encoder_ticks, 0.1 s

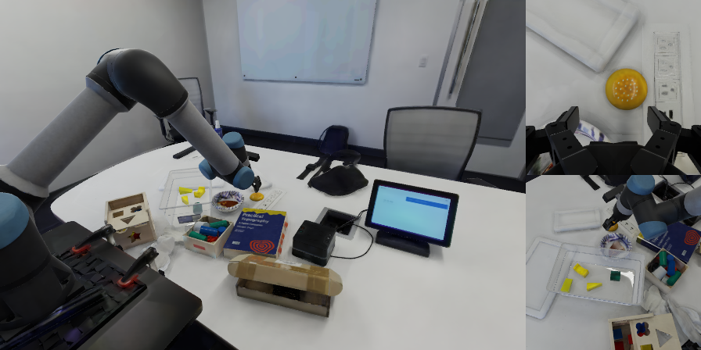R joints -197 -35 92 -167 -81 -16, 758 -48 70, 37 6 -93, 3 -100 -5, 77. Camera -59 -619 656, 76 46 -47, 50 -86 -3
-192,1645,3095,152,1131,1864,77

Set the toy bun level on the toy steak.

-220,1703,3071,44,1187,1748,77
